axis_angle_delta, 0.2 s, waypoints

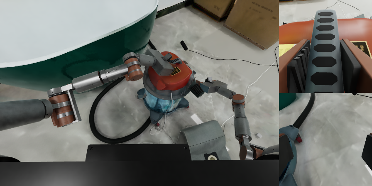R 711 -468 234, 78 27 -56, 24 -96 -12, 72. L 652 -176 487, 40 -74 -54, -88 -47 0, 25. Base. Camera 155 1 1029, 50 -1 -86, -1 -100 1

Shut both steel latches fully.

right rotation: -0.06 -0.84 0.54 0.1; gripper: 7.2
left position: -0.1 0.0 -0.8; rotation: -0.89 0.46 0.03 0.2; gripper: 0.0
base: 0.0 0.0 0.0
